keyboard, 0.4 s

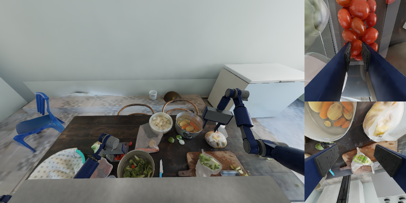R 430 634 436, -5 99 -10, 94 2 -33, 73. L -261 811 313, 3 100 9, 100 -3 2, 20. Base. Camera 858, 0 65 76, 100 0 0

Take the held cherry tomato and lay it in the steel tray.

R> a112 f3 s26 k4 e21 j23 x14 L> d3 r42 e1 l2 x3
